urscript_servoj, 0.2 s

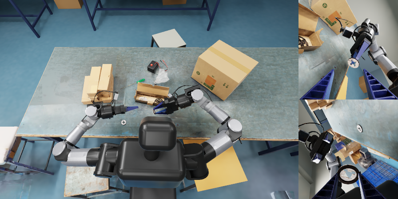R joints -58 -71 41 -103 -146 62 -47, 316 -25 175, -13 92 -37, -37 -39 -84, 37. L joints -6 73 -3 -119 153 46 114, 335 102 191, 26 -96 -4, -49 -17 85, 54. Camera -123 -6 1112, 49 2 -87, 2 -100 -2
servoj([-1.0136, -1.2322, 0.7238, -1.8063, -2.5523, 1.0766, -0.8179]) # right
rq_move(165) # right
servoj([-0.1107, 1.2657, -0.0534, -2.0761, 2.6730, 0.7970, 1.9879]) # left
rq_move(121) # left

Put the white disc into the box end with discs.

servoj([-0.9022, -1.1859, 0.6838, -1.8158, -2.6289, 1.0252, -0.8991]) # right
rq_move(191) # right
servoj([-0.2156, 1.2331, -0.1422, -2.0515, 2.6569, 0.8295, 1.9666]) # left
rq_move(123) # left
